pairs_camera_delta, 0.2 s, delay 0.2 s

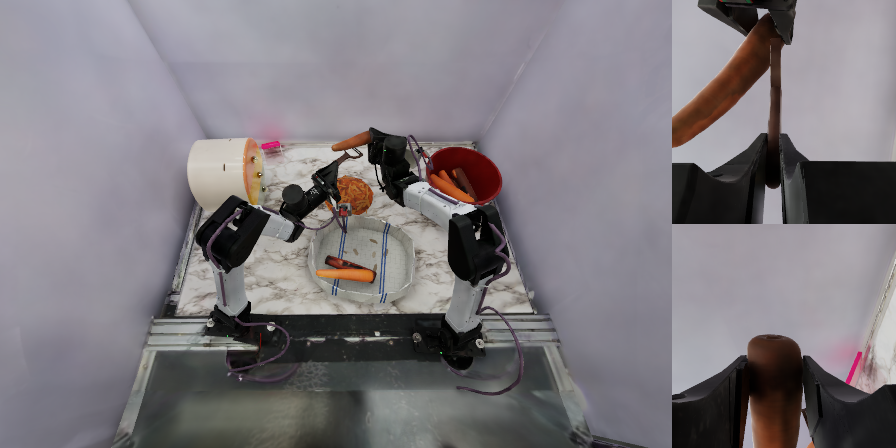R 119 -276 850, 0 -77 63, -7 63 77, 39. L 1 -177 835, 76 -63 16, 14 40 91, 10. Camera 853, 0 -49 -87

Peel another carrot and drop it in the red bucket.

R: position x=+1 y=+0 z=+0 rotation rx=+0.0 ry=-0.2 rz=+0.1 grip=-39 | L: position x=-7 y=-20 z=-41 rotation rx=+0.8 ry=+0.3 rz=-0.2 grip=-10
